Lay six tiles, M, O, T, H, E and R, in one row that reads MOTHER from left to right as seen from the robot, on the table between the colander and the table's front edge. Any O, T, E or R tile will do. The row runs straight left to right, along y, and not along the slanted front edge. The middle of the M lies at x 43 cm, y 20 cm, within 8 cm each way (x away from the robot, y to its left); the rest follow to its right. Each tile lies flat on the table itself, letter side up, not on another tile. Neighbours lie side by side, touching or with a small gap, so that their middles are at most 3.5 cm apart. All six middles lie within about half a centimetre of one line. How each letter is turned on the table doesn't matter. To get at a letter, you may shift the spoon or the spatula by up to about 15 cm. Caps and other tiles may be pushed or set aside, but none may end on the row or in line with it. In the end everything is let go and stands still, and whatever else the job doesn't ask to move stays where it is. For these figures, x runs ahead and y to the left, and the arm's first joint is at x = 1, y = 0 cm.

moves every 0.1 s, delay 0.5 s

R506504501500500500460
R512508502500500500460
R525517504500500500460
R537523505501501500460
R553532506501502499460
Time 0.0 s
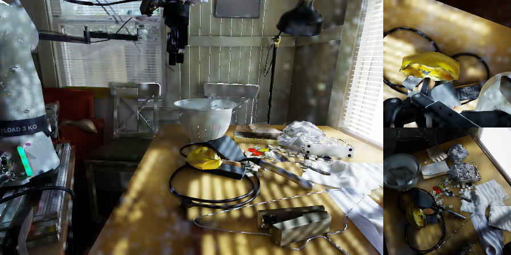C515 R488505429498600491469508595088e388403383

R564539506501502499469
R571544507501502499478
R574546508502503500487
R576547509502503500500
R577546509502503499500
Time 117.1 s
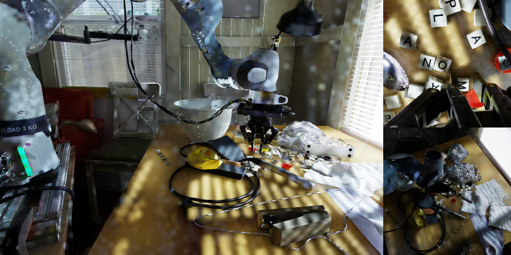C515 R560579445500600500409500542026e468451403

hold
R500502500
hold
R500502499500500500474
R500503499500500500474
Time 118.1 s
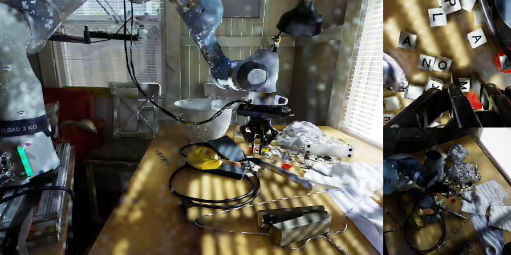C515 R561580445500600500410500543017e469452403

R499495500
R498495500
R498495499
R497495499
R497494499
R497494499
R497494499
R497494499
R497494499
R496494499
R496495499
R495497499
R494499499
R494500499
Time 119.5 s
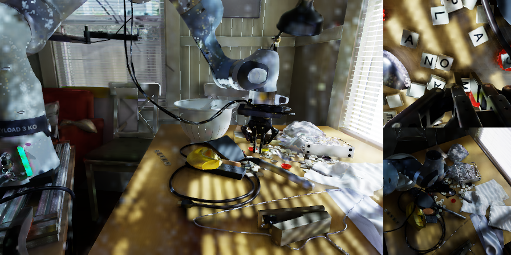C515 R562579445501600500410501543017e468451403

R495500499
R497500499
hold
hold
hold
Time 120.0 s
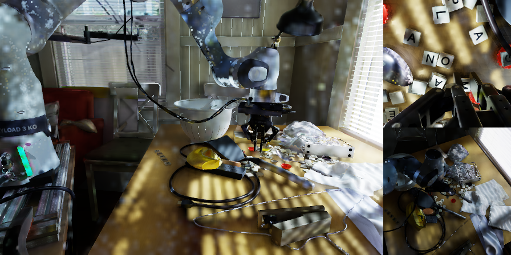C515 R561578445501600500410501543017e468451403

R500493499
R500486499
R500470499500501500490
R500456499
R485448491500506500490
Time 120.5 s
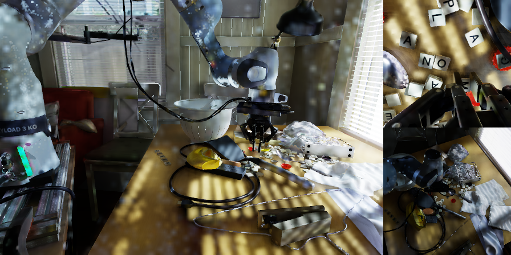C515 R560578445500600500410500543017e467449403

R469444483501510501490
R448457473501513501490
R433470467501514501490
R423484466500514500490
R419493469501514499490
R418497476501514498490
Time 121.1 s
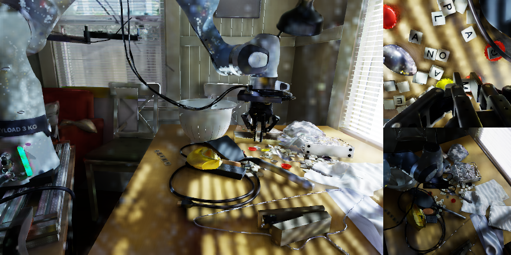C515 R559564444501600500412501547017e462441401

R418496481501514497490
R420495489501514497490
R421493496501514496490
R423491507501514496490
R424491515501514496490
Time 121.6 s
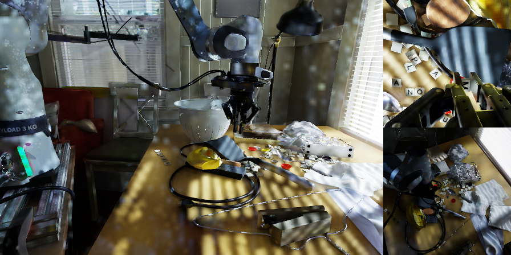C515 R534558433497600499422498562017e448423396

R428490525502514496490
R431490531502514495490
R436491537502514495490
R439491542502514496490
R445501546502514496490
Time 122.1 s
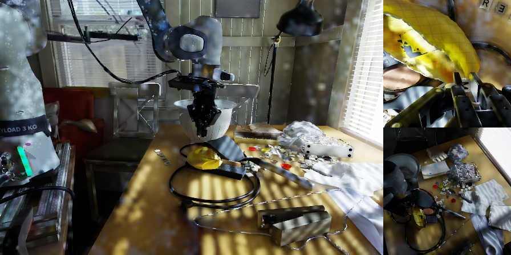C515 R503559431496600498434499575017e431411395

R450510549502514496490
R464525544502511496490
R476536537502508497490
R492541528503504498490
R502543522503502500490
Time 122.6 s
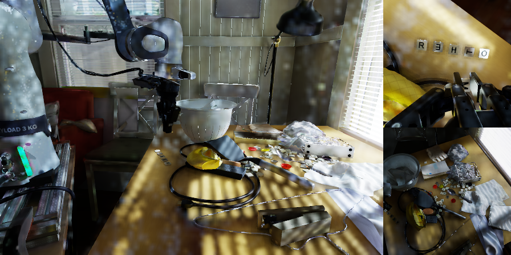C515 R475559442497600498449500586017e418407398

R508538517503500500490
R512532517
R514524519503499499490
R514519520503499499490
R514513519502498498490
